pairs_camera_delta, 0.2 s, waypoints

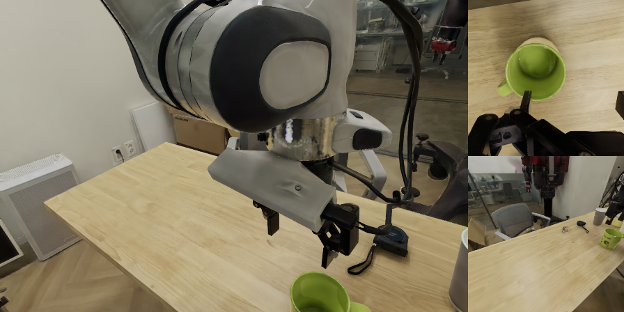R 95 135 387, 8 88 46, -70 -28 65, 84. Camera 469, -9 -88 -46

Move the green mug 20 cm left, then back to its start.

position x=-5 y=-9 z=-7 rotation rx=+0.0 ry=+0.2 rz=-0.1 grip=+1
